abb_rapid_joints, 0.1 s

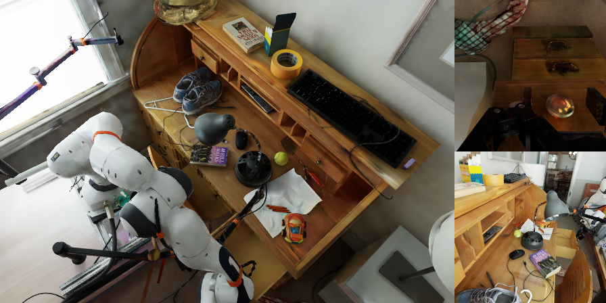R joints -71 70 -9 -84 60 142 -132, 178 -606 63, 39 7 -92, -10 99 3, 63. Camera 85 -674 1446, 28 42 -86, 83 -56 0
MoveAbsJ [-70.5,70.4,-8.5,-84.4,60.3,141.6,-132.0], vmax, fine, tool0;
g_MoveTo 62.7;

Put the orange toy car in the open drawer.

MoveAbsJ [-70.7,69.2,-8.5,-85.4,60.5,140.8,-131.4], vmax, fine, tool0;
g_MoveTo 64.9;
